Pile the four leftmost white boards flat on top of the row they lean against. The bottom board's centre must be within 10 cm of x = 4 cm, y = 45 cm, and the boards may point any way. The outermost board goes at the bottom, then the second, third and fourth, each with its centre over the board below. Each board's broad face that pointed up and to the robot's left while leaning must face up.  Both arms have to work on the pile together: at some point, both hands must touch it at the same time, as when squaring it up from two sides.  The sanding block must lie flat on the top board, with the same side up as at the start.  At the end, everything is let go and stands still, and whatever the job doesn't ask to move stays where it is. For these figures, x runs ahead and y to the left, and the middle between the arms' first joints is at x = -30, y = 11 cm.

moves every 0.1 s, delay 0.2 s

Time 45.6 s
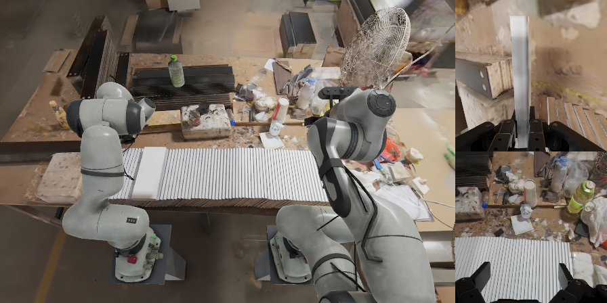C560 R585683384500587549600499501088e569639234 L348785427432570478573568495015e407649365

L525455488500501509490
L532459483499501509490
L543473476499500509490
L546483473499500509490
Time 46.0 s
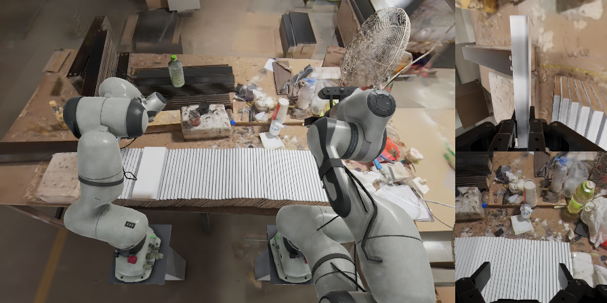C560 R585683384500587549600499501088e569639234 L358766422425562478564576495015e414638356

L547494469499500508490
L547496468499500508490
L548495469499500508490
L548494469499500508490
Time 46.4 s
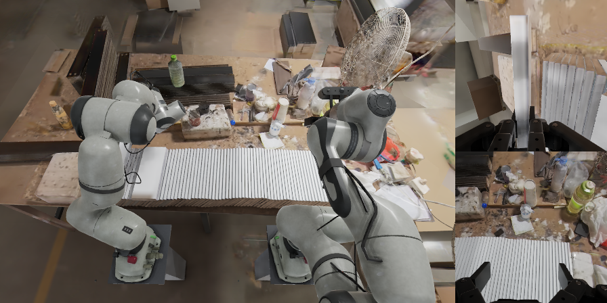C560 R585683384500587549600499501088e569639234 L377761410418552478555583493015e423634350

L548495470499500508490
L547497470499500508490
L540497475499500507490
L534497480499500505490
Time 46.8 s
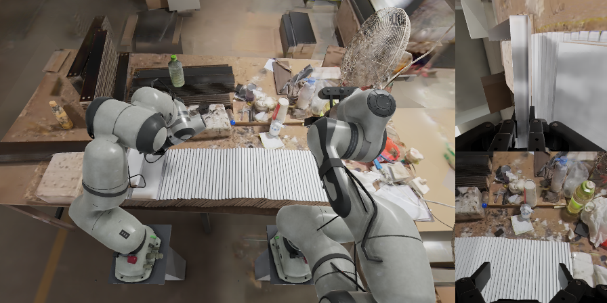C560 R585683384500587549600499501088e569639234 L397760396412543478546589492015e432634346

L516496491
L503496498
L497497502
L499497502
